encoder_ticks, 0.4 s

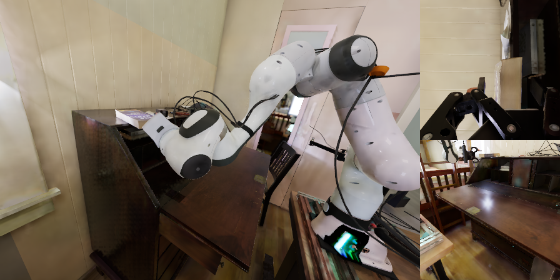R joints -6 34 39 -108 -125 96 42, 749 159 264, 83 -55 2, 0 -3 -100, 66. Camera 356 589 419, 32 -89 -33, -91 -39 16
1984,2431,2493,824,622,3140,2529,66

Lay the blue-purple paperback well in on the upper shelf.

1975,2440,2485,846,610,3176,2537,66
